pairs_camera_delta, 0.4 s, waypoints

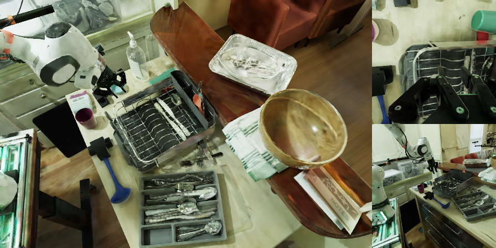R -266 -127 948, 23 37 90, 82 -57 2, 32. Camera 960, 1 -50 -86

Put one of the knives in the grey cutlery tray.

position x=+184 y=+30 z=+1 rotation rx=+2.0 ry=+1.5 rz=-3.0 grip=-1
